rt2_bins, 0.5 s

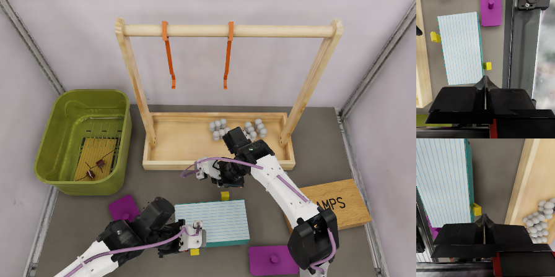R 361 -63 137, -5 48 -88, 100 10 0, 0. L 167 58 169, 2 -68 -73, -100 -2 -1, 0. Camera 4 -2 1050, 50 0 -86, 1 -100 1

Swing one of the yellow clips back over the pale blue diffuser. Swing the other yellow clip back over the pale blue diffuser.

0 128 128 128 128 128 128 255 107 108 119 149 131 122 255
